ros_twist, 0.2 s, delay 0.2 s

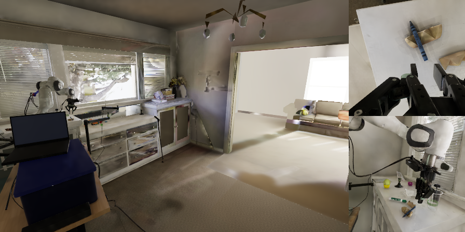R 499 -228 87, -13 15 -98, -2 99 15, 30. Camera -2048 -81 601, 79 -56 -25, -58 -82 0

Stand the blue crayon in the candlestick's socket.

twist: {linear: {x: -0.013, y: 0.023, z: -0.010}, angular: {x: -0.20, y: -0.14, z: 0.37}}
gripper: {position: 0.030}
